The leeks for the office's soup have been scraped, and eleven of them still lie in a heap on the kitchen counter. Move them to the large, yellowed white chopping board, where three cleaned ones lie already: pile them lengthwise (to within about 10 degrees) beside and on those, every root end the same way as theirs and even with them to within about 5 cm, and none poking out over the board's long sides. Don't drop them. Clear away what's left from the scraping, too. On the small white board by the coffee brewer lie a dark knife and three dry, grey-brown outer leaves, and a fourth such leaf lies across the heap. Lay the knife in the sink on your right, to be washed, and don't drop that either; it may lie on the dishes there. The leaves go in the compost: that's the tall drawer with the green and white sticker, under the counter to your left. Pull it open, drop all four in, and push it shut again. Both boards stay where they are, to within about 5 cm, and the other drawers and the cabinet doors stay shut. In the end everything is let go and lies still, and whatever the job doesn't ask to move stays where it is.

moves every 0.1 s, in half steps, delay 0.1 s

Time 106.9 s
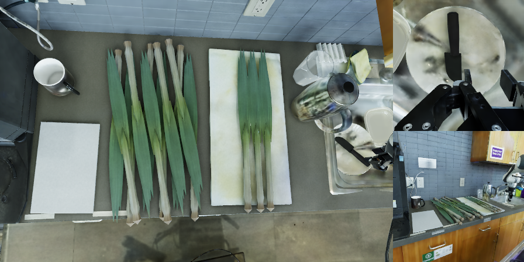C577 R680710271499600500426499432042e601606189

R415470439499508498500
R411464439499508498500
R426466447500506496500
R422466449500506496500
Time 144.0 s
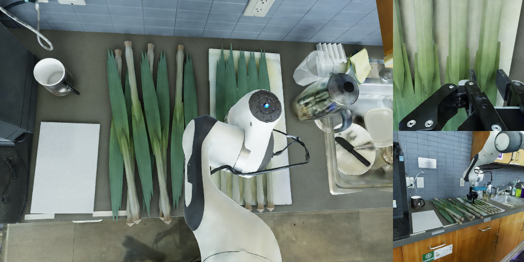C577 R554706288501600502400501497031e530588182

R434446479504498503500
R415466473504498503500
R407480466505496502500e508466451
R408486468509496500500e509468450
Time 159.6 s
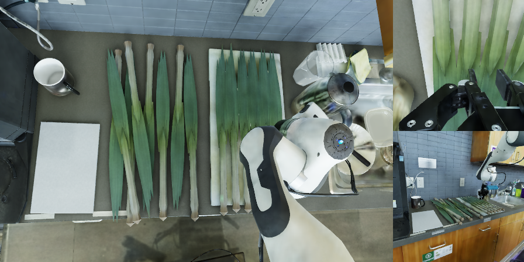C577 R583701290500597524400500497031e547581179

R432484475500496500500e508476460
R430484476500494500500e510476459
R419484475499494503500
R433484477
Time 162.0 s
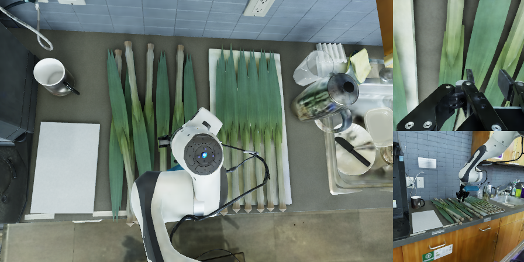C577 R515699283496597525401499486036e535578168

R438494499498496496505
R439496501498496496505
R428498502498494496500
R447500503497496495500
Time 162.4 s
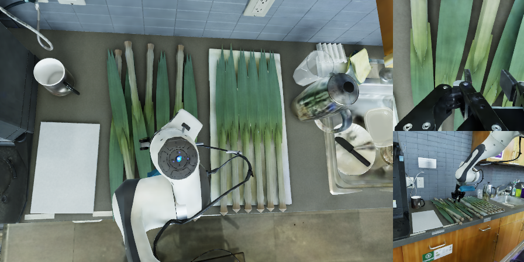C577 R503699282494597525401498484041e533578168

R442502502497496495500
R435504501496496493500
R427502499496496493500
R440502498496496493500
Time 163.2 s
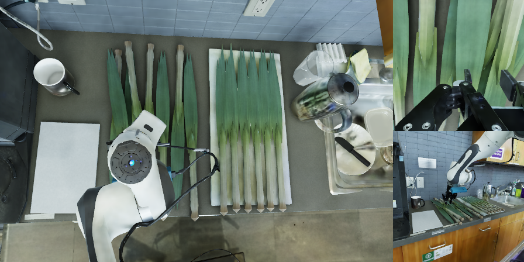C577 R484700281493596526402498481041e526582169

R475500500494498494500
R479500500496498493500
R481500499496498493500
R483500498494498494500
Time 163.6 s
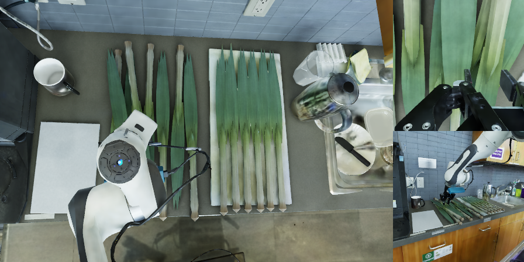C577 R480701281493596526402498480041e524583169

R484498500494498494500
R484498500494500494500
R491498500494500494500
R496498500496500493500
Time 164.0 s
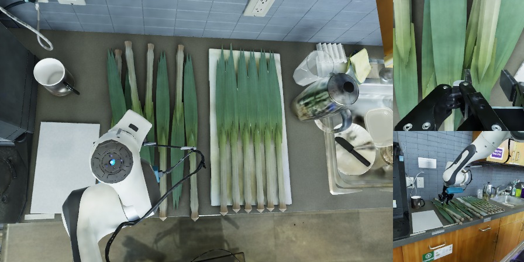C577 R477701281493596526402498480041e523584169

R501498497496500493500
R504496498496500493500
R504496498496498493500
R506496499496498493500
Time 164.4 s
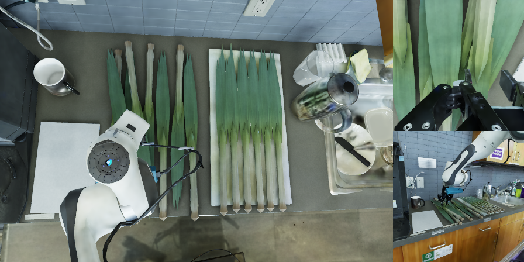C577 R476701281494597525402499480041e522584169

R505496502
R505496502
R504498503
hold
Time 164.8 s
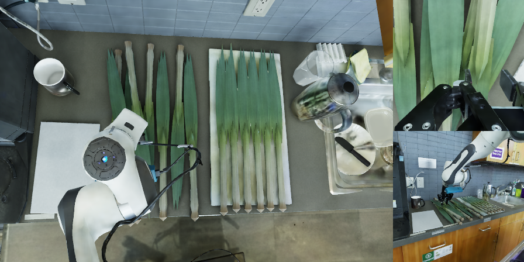C577 R477701281496597524402501479041e522584170

hold
hold
hold
hold
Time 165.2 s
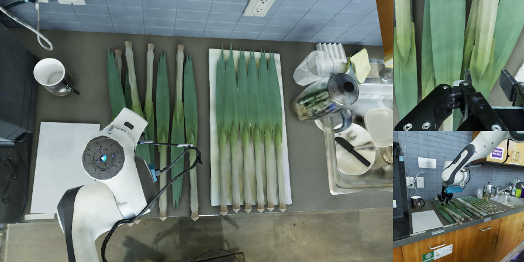C577 R477701281496597524402501479041e521584170

hold
R501512497
R501524497
R500532496
R500534496
R496526497
R493522499501500506500
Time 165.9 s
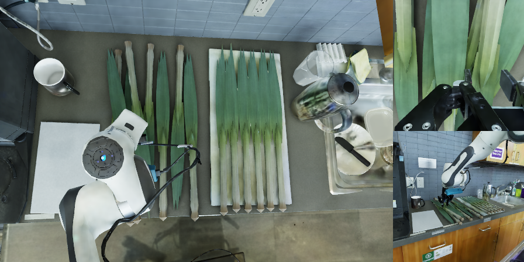C577 R478705280498597523402503479041e520586170

R490520498502500508500
R490520498502500508500
R491524500502500508500
R493522499502500508500
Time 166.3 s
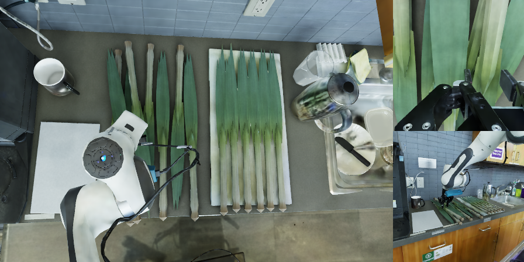C577 R478707280499597523402503480041e519587171

R493516499502500508500
R493510499502500508500
R493506499502498508500
R493504499502498508500
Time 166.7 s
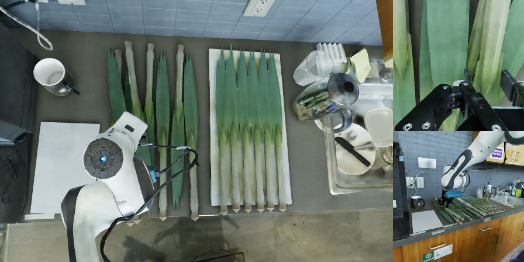C577 R478709280499597523402504480041e518587172

R493504499502498508500
R497504499501498506500
hold
R503500496
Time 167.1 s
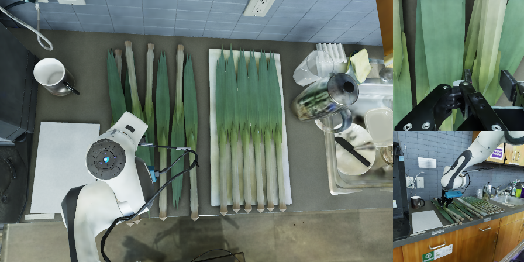C577 R477709280496597523402501480041e518587172

R500498496
R499496494
R498496496
R500496496
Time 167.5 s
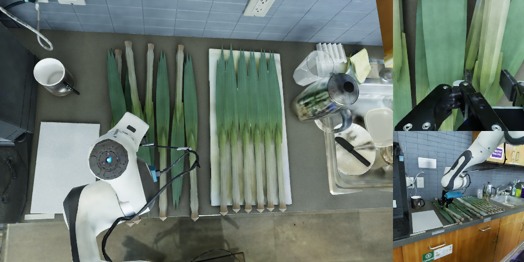C577 R477710280496597523402501480041e519587172

R501496497
R501496497
R501496497
hold
hold
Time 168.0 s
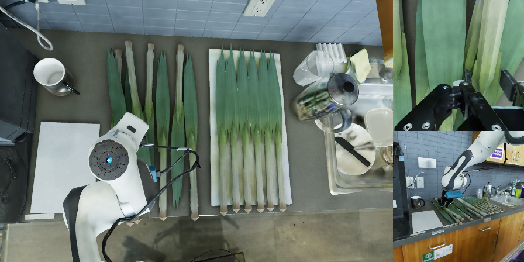C577 R477709280495597524402500480041e519587172

hold
hold
hold
R500500500500500500460
R500500500500500500460
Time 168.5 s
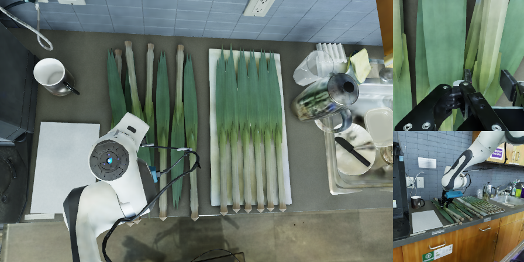C577 R477709280495597523402500480038e519587172

R500500500500500500462
R500500500500500500472
R497502499500500500477
R497502499500500500477
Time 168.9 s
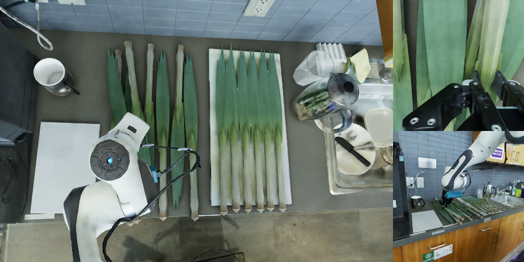C577 R477709280495597523402500480023e520586172

R497502499500500500477
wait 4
R497472499
R497444499
R526424502
R559412505499504498490
R592426507501506497490
R612446506498506496490
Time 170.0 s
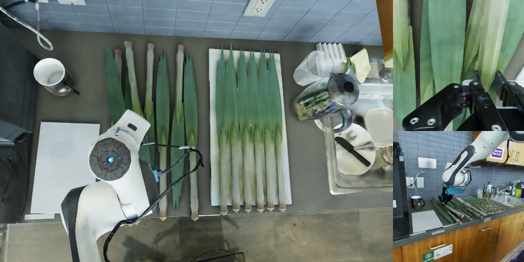C577 R480700281494597524402499480023e524583169

R617466498498504496490
R587480497
R585484498498502496490
R587482501
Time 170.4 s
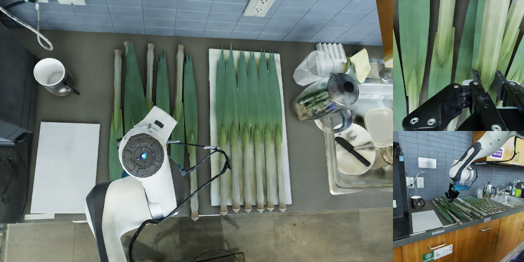C577 R494697281495597523401499483023e530579168

R599480506501504497490
R583480507
R587480510
R592480510503502496490
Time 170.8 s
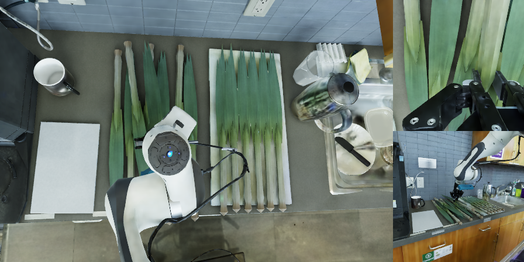C577 R505697281495597522401499485023e534578167

R601482511
R583482510504502498490
R585482511504502498490
R588482512504504498490
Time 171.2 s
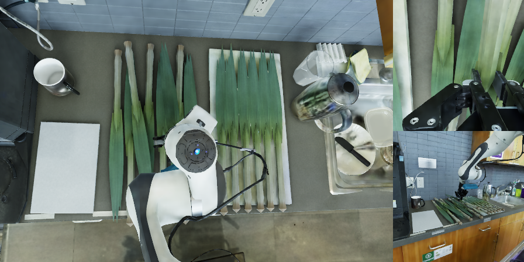C577 R517696282496598522401499486023e538576167

R598484513504504498490
R582484513
R584484512
R586484513504504500490
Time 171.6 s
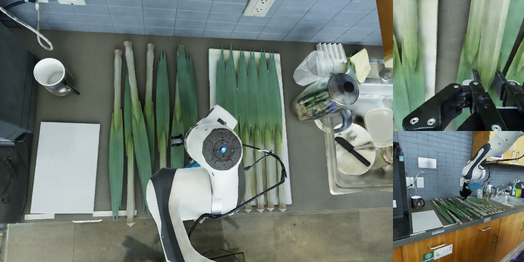C577 R529696283497598522401500488023e541576167

R598486513504504500490
R580486514504504500490
R582486513504504500490
R583484515505504502490
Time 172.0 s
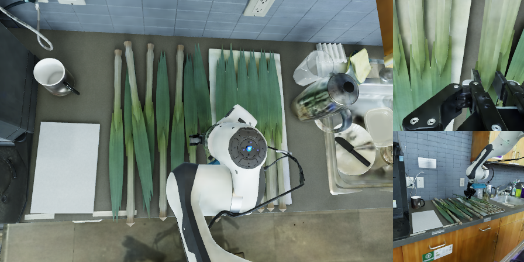C577 R541696283498598522401500490023e544575167

R594486515505504502490
R578486515505504502490
R583486515504504500490
R585486515504504500490
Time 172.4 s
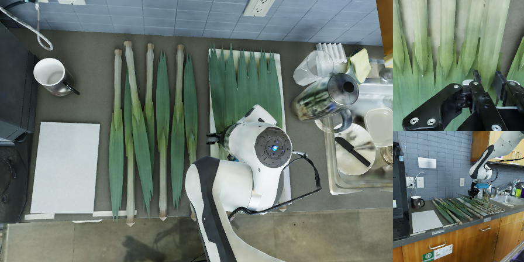C577 R552696284498598522400500491023e547575168

R597486516504506500490e529500507
R579488517504504500490e524500507
R584488516504504500490
R584486521
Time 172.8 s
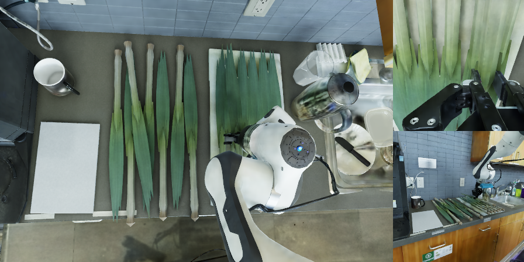C577 R564696284498598522400500493023e550575169

R592484523504504500490
R572484525
R579488528504504498490
R583492528501504497490
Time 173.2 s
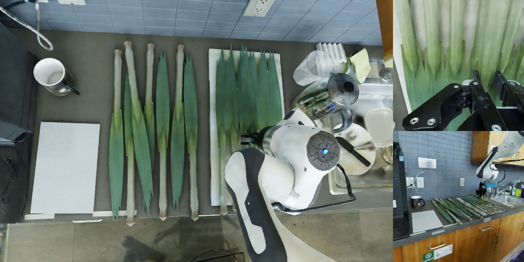C577 R575696284498597523400499495023e552575170

R590494529
R580496527501504497490
R572502525
R561508524
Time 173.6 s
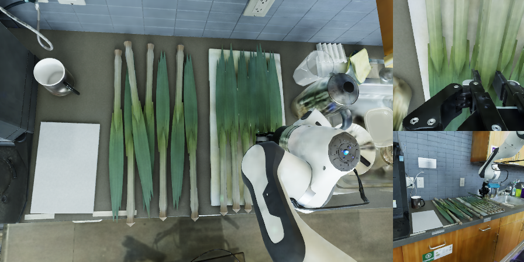C577 R585696285498597525400499497023e554576172

R552510524
R547510525499502498490
R541508526
R538504525
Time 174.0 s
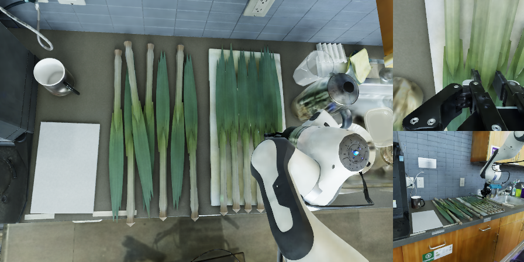C577 R591698285499597525400499497023e554577174

R536502524
R533502523
R533502523
R532500521
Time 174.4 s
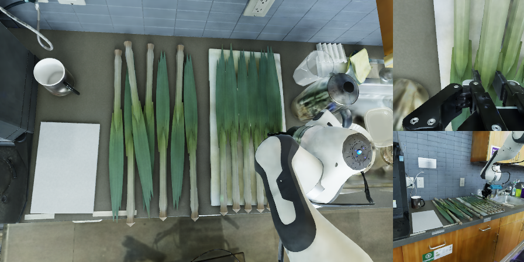C577 R594699286499597525400499498023e554578176

R527498522
R522496520
R518494520
R515494519
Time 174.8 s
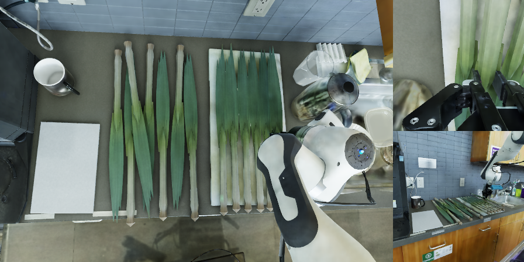C577 R595700286499597525400500498023e555579177

R515494519
R515494519
R514494517
R511498512
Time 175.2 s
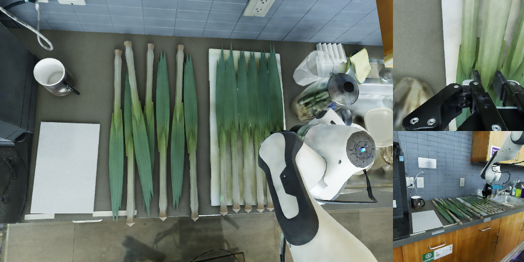C577 R596699288499597525400500498023e555579178

R506500506
hold
hold
hold
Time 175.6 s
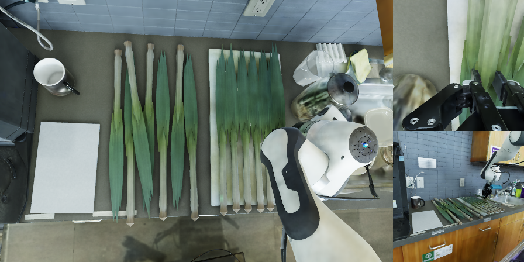C577 R597699289499597524400500498023e555580179

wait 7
R496512497498502501490
R494528497
R494538497
R498546496
R504538498
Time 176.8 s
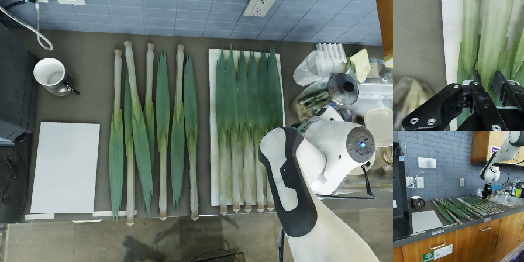C577 R595702288498597523400498498023e554581181

R507526501
R509514504503500496514
R507508505504500495509
R508506507504500495509
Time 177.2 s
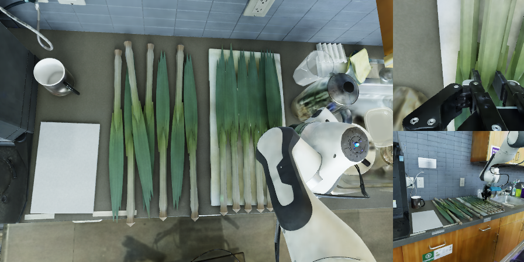C577 R596705288498597523400498498030e554582182

R505506502
R504510498
R503510496
R502508495
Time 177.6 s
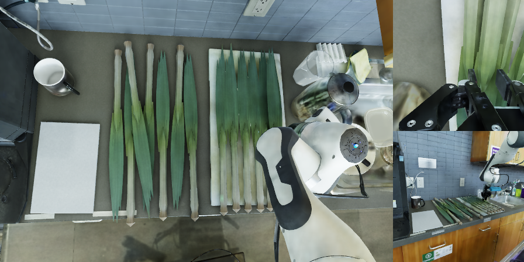C577 R596705289499597524400500498031e554582182

R500504496
hold
hold
hold
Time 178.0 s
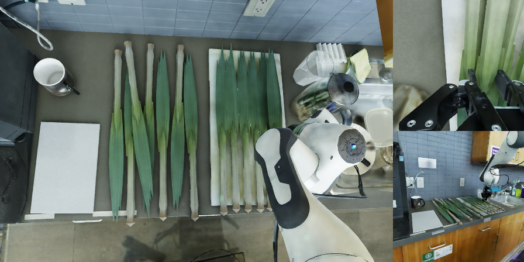C577 R597706288500597524400500499031e554582182

R499474503
R498452505
R498432505
R498416501
R467434497494500501500
R436456498491500500500
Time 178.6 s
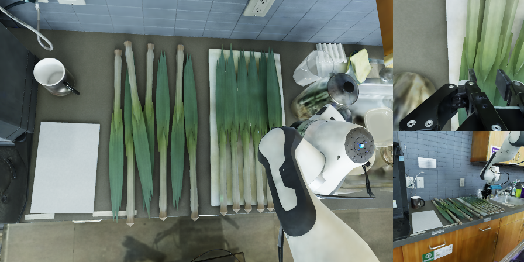C577 R596698290500597526400500497031e554580179

R411480500488500499500
R402494500488500499500
R402498500487500498500
R409498499487500498500
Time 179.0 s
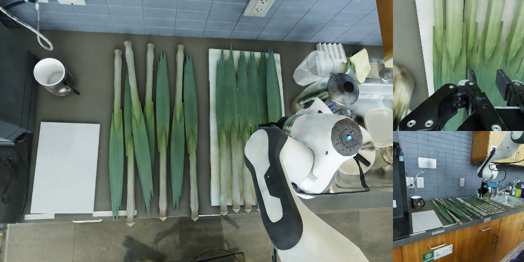C577 R582696292498597524400500495031e552579177

R412498497487500498500
R414496501486500496500
R413496503486500496500
R412494509486500496500
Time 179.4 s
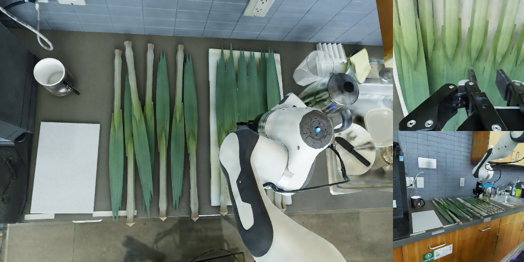C577 R567696292498598521400499493031e548579176

R411496512486500496500
R414498512488500495500
R415502514487500493500e474516519
R416504513487500493500
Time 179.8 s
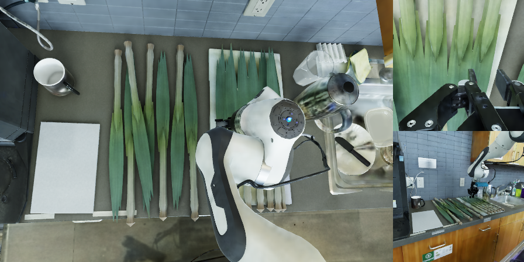C577 R552696294497598518400498490031e544580177

R416504513487502493500
R419504514487502493500
R420504516486502491500
R416506518486500491500
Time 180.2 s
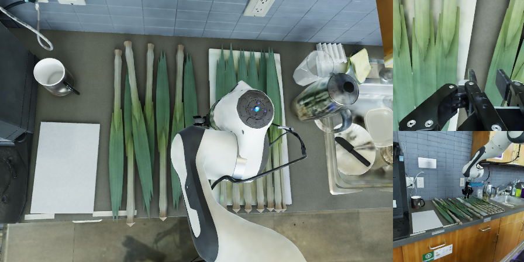C577 R537697295496599514401497489031e540582178

R415506519488500491508
R415508519488500491508
R416510518488500491506
R416510518488500491500
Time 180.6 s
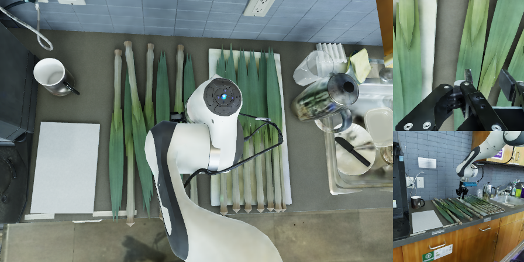C577 R522697297496599510401497486039e535585181

R415510519488502491500
R415508519488502491500
R413510520490502490505
R413510520491500491505
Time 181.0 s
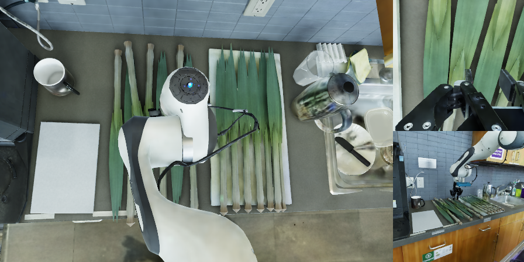C577 R508699298496600507401497484041e530589184

R417512519491500491500e465550537
R441510516491502491500
R453508514491504491500
R465506514493504490500
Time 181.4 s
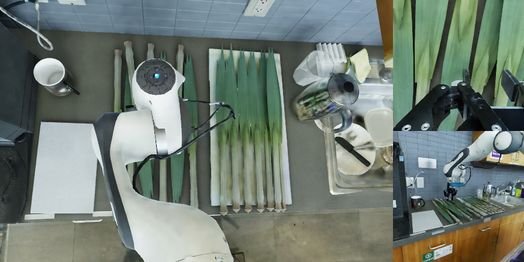C577 R495700299496600504402497482045e526594187

R471504513493504490500
R474504511493502490500
R479504511493502490500
R484504509494504492500
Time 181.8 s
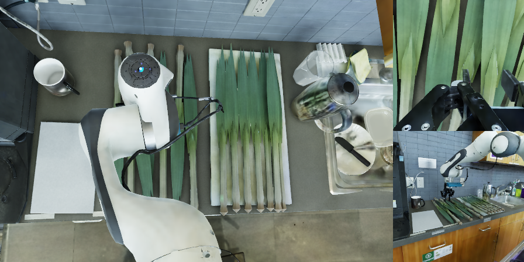C577 R490701300496600503402497481045e524597189

R487504509495504491500
R488504507495504491500
R488504504494504492500
R488504504494504492500
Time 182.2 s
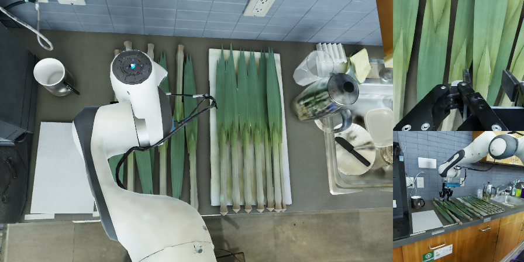C577 R487701301497600502402497481045e523599191

R493502504494504492500
R499502503495506491500
R504500503495506491500
R505500502495506491500
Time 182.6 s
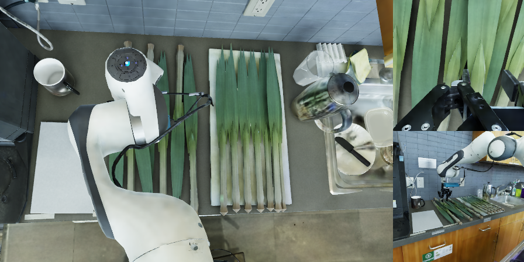C577 R485702302497600502402497481045e522601191

R507500501495504491500
R507500501496504493500
R507500501496504493500
R505502502
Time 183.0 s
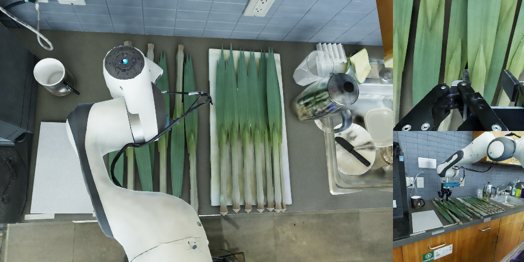C577 R486701302499600500402499483045e522602192

hold
hold
hold
hold
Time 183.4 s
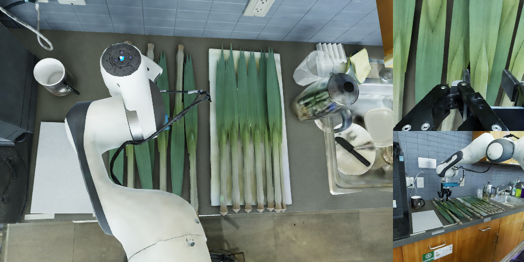C577 R486702302500600499401500483045e522603193

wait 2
R502510492
R503520489
R503526485
R505530484
R501524486
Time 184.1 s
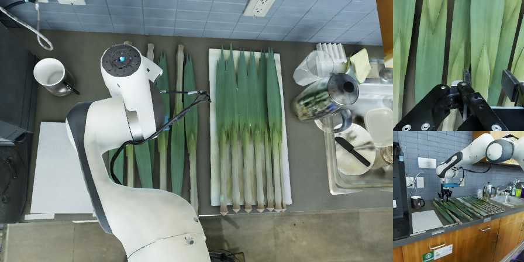C577 R487704301501600498401501484045e521603193

R500522491
R499522494505498502500
R498524496506498503500
R498526496505498504500
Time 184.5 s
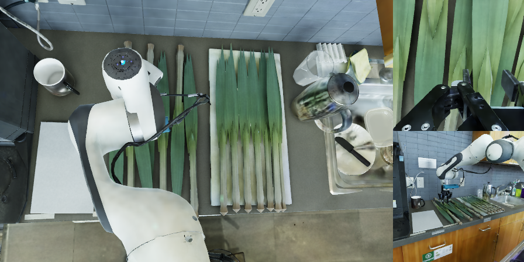C577 R487707300501600498401501484045e521604193

R497522495
R498516496
R496510497
R496506497505498504500
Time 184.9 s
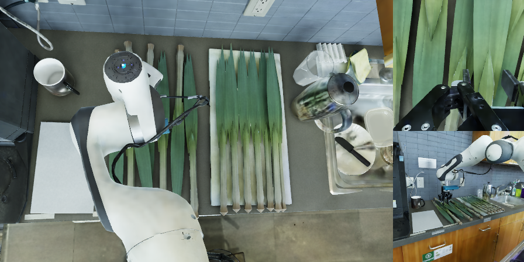C577 R487709300502600498401501484045e521604193

R496506497505498504500
R496506497
R497504495
R498500492
